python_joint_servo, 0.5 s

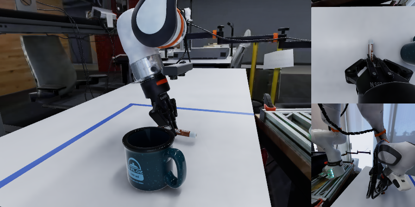R joints -31 25 14 -137 -5 138 8, 378 -98 24, -35 15 -92, 34 94 2, 17. Camera 367 440 273, 10 -95 -29, -99 -10 -4
arm.servo_j([-0.546, 0.429, 0.245, -2.383, -0.092, 2.414, 0.135])
arm.gripper.move(0.017)

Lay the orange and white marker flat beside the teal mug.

arm.servo_j([-0.524, 0.446, 0.226, -2.383, -0.113, 2.453, 0.177])
arm.gripper.move(0.000)
